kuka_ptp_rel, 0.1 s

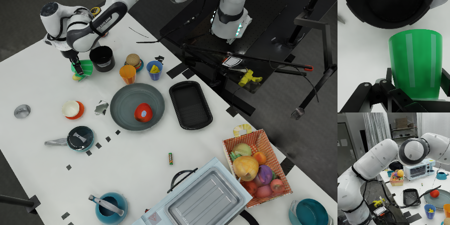R joints -17 60 -22 -65 23 122 -15, 656 -387 85, 0 1 -100, 41 91 1, 66. Camera 968 416 1081, -35 -29 -89, -63 77 0

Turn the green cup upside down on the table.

PTP_REL {A1 -0.07, A2 0.04, A3 0.04, A4 0.08, A5 -0.05, A6 -0.03, A7 0.00}
GRIP(66.0)
